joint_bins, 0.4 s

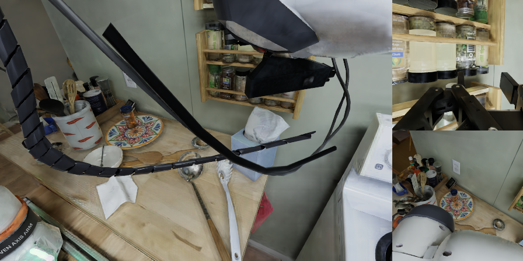R joints -42 15 -23 -99 78 81 -117, 504 -384 428, 76 61 -25, -63 78 0, 50. Camera 32 -528 525, 68 43 -59, 48 -87 -8

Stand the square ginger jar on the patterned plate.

113 163 130 178 151 118 147 144
